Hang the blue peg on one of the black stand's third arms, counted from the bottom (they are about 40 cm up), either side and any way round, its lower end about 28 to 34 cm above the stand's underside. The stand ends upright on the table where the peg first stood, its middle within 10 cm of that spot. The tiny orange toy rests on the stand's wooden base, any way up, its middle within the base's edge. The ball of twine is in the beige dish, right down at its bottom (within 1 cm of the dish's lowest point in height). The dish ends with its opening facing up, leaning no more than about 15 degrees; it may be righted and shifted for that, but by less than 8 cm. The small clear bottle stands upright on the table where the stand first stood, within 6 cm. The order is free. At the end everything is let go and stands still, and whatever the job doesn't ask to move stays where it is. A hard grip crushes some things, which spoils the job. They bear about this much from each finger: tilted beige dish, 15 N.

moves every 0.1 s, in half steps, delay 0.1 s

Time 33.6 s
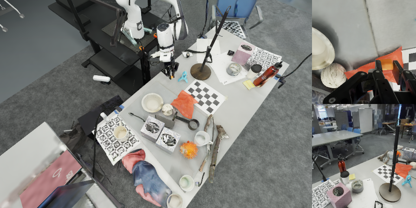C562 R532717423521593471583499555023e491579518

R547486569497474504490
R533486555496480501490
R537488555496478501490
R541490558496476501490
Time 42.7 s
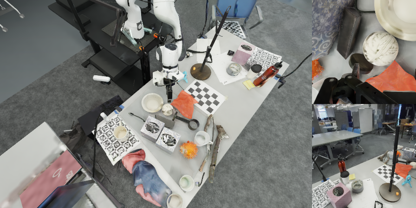C562 R523722380501590457498543590087e501600499

hold
hold
hold
hold
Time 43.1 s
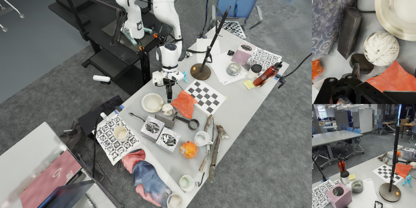C562 R523722380501590457498543590087e500601498

hold
R499518494
R496536485502498500500
R497562473
R495582461500496502500
R497578461
R499580457
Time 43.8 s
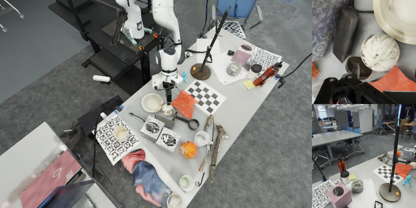C562 R522732377502591459497541591087e500607494

R504580456
R507564459
R508552465
R507538471
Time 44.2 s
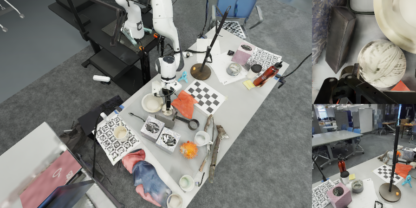C562 R521741373502591459497541591087e500615489

R508530475
R507518481498498500460
R506512487498500500460
R504506490498500500460
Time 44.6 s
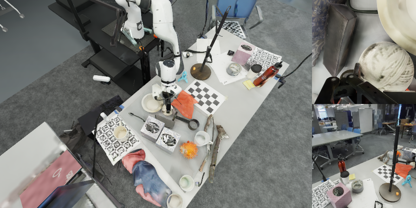C562 R522743370502591458497542590074e500619487

R502508498500500500460
R502510500502500502460
R502510500502498502460
R502510500502498502460
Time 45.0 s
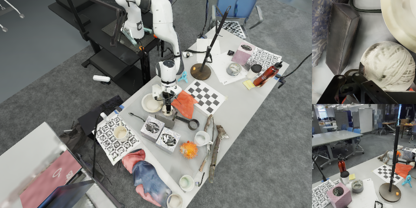C562 R522743370502590457497543590071e500620487

R500510502
R500508502
R500508502
R499506504
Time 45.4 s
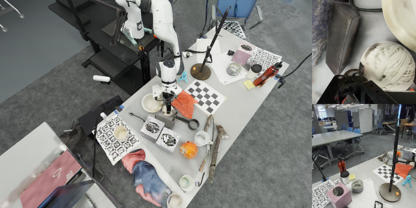C562 R523744370502590457496543590071e501620487

R499482504
R497458504
R493418507
R486378512
